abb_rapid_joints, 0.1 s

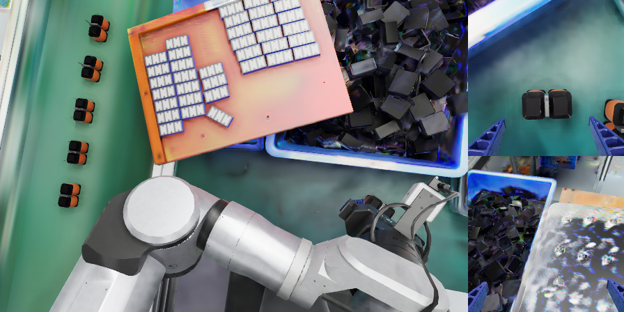R joints -18 -47 -29 -131 -61 90 -81, 442 -321 329, 80 22 -56, 26 -97 -2, 103. L joints -70 9 -77 -103 35 89 12, 270 -129 66, 37 -20 -91, -48 -88 0, 77. Camera 300 38 700, 7 18 -98, 14 -98 -17
T_ROB_R: MoveAbsJ [-18.5,-47.1,-29.1,-131.2,-60.7,90.4,-81.3], vmax, fine, tool0;
T_ROB_R: g_MoveTo 103.4;
T_ROB_L: MoveAbsJ [-70.0,9.3,-77.3,-102.6,35.4,89.4,11.9], vmax, fine, tool0;
T_ROB_L: g_MoveTo 76.7;

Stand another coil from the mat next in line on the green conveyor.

T_ROB_L: MoveAbsJ [-69.8,9.2,-77.8,-101.7,35.1,88.5,12.1], vmax, fine, tool0;
T_ROB_L: g_MoveTo 76.3;
